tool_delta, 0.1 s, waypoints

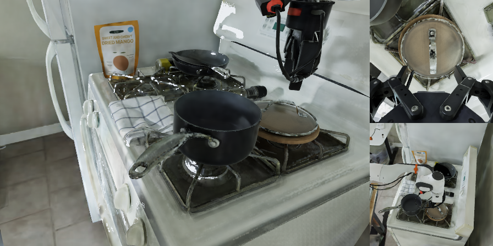R 243 203 521, 2 100 1, 17 -1 99, 81. Camera 349, 2 52 85, 100 -4 0

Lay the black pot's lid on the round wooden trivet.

R530481440501502500503
